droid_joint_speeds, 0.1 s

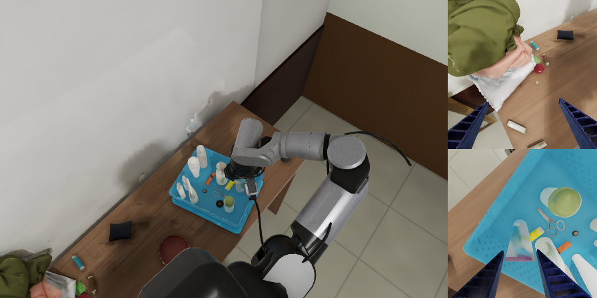R joints -120 -108 119 -119 80 -68 -29, 299 -392 105, 0 0 -100, 51 86 0, 51. L joints 65 51 68 -131 125 53 137, 245 402 204, 73 -35 -59, -43 -90 0, 103. Camera 25 -61 1063, 37 -34 -87, -70 -71 -2

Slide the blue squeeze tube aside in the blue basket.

[0.12, 0.04, 0.00, -0.02, 0.06, 0.12, 0.05, 0.50, 0.00, 0.00, 0.00, 0.00, 0.00, 0.00, 0.00, 0.00]
